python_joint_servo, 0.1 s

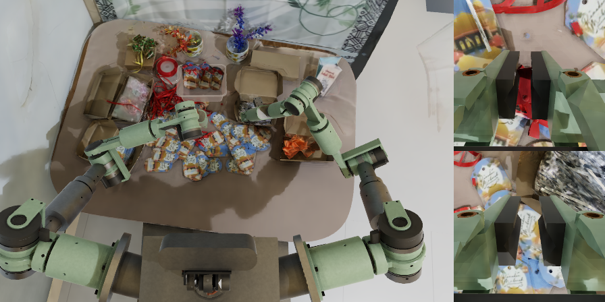R joints 144 -81 -107 -93 40 108 36, 493 -112 118, 30 30 -90, 26 -94 -23, 13. L joints 33 98 -39 -80 -32 102 -67, 490 75 49, 24 -3 -97, -14 -99 0, 8. Camera -34 -23 1330, 31 -1 -95, 1 -100 1
right.servo_j([2.506, -1.413, -1.871, -1.632, 0.692, 1.879, 0.631])
right.gripper.move(0.013)
left.servo_j([0.583, 1.711, -0.677, -1.388, -0.566, 1.788, -1.165])
left.gripper.move(0.008)

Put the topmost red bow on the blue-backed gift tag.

right.gripper.move(0.015)
left.servo_j([0.566, 1.702, -0.667, -1.400, -0.584, 1.797, -1.182])
left.gripper.move(0.000)
